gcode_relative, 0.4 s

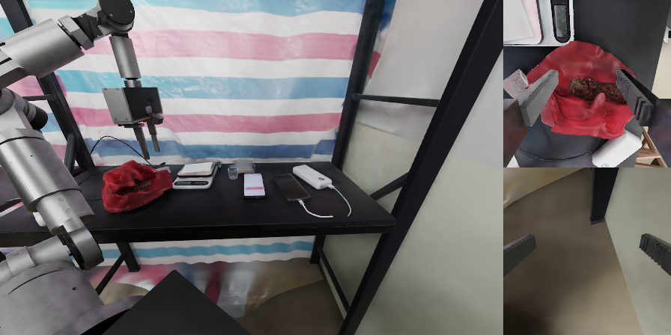R 471 -152 -375, 55 19 -82, 34 -94 1, 92. L 364 539 154, 1 0 -100, -83 -56 0, 53. Base. Head 33 26. Camera 125 27 327, 76 49 -43, 55 -84 0

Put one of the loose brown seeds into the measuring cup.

T2 G91 G1 X-8.1 Y12.4 Z-17.5 A-0.1 B0.7 C0.4 S51.4
M100 (base) 0.3 -0.1 -0.1
